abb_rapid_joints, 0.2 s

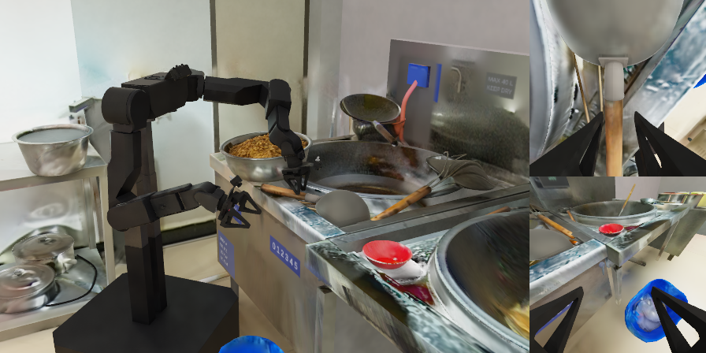R joints 2 4 -1 -112 -6 0 42, 445 -217 109, 93 3 -37, 3 -100 -2, 99. L joints 81 -25 -105 91 109 55 -43, 501 113 89, 24 -4 -97, -15 -99 0, 44. Camera 1003 -1597 789, -33 88 -34, 94 35 0
T_ROB_R: MoveAbsJ [1.5,4.5,-1.3,-112.5,-6.4,0.1,42.5], vmax, fine, tool0;
T_ROB_R: g_MoveTo 99.0;
T_ROB_L: MoveAbsJ [80.9,-25.2,-105.0,91.4,109.4,54.5,-42.7], vmax, fine, tool0;
T_ROB_L: g_MoveTo 44.4;

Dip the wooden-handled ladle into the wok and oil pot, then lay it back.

T_ROB_L: MoveAbsJ [79.4,-25.3,-105.4,90.6,108.9,54.4,-41.5], vmax, fine, tool0;
T_ROB_L: g_MoveTo 36.2;
